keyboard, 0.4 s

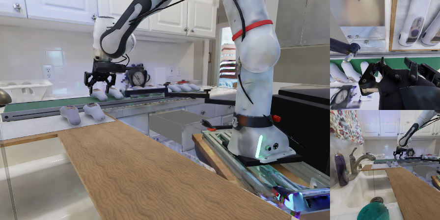R -324 129 953, -24 93 27, -81 -4 -59, 76. Camera 237, 0 22 97, 100 0 0

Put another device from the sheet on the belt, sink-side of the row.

> d10 f8 s51 i2 e1 x1
